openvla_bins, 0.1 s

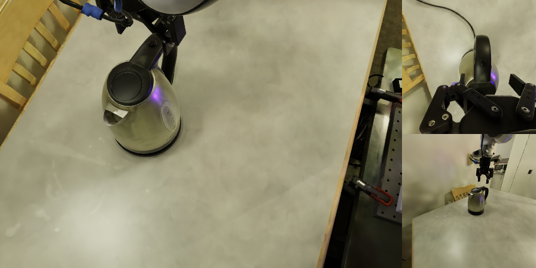R -96 -163 642, 0 36 93, 88 43 -17, 87. Camera 803, 0 -36 -93

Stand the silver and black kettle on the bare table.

128 128 128 128 128 128 253
